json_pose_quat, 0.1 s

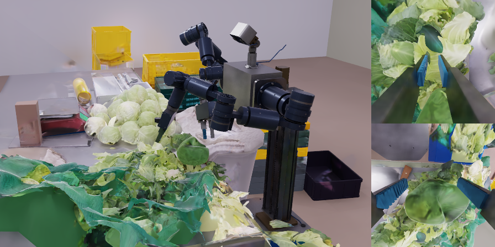R 240 47 168, 4 41 -91, -3 91 41, 85. L 490 42 185, 37 -15 -92, -50 -86 -6, 18. Camera 953 1675 880, -32 -88 -34, -94 34 0
{"right": {"position": [0.240, 0.047, 0.168], "rotation": [0.024, -0.009, 0.977, 0.210], "gripper": 0.085}, "left": {"position": [0.490, 0.042, 0.185], "rotation": [0.023, 0.944, -0.261, 0.201], "gripper": 0.018}}

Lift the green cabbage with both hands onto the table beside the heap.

{"right": {"position": [0.240, 0.047, 0.167], "rotation": [0.024, -0.010, 0.977, 0.210], "gripper": 0.086}, "left": {"position": [0.467, 0.082, 0.202], "rotation": [0.002, 0.940, -0.314, 0.133], "gripper": 0.014}}
